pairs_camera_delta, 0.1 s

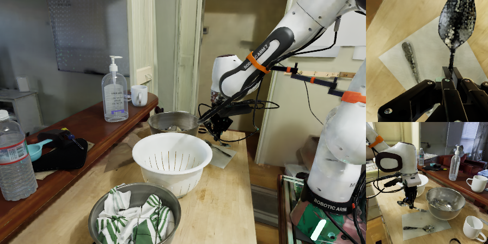R 148 69 907, -2 90 43, -93 15 -35, 8. Camera 511, 5 -92 -38

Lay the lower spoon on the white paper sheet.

position x=-7 y=+39 z=+27 rotation rx=+0.7 ry=-1.5 rz=+0.1 grip=-8
